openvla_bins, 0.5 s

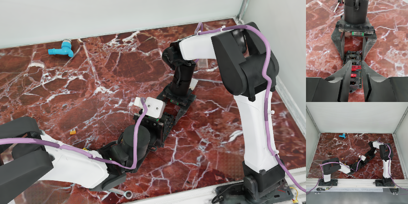R 53 51 829, -17 79 58, -88 -39 27, 53. L 26 51 720, 45 -62 64, 89 32 -32, 17. Camera 724, 0 -56 -83

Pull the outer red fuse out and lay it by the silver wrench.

128 128 128 128 128 128 32 101 157 122 97 108 143 0
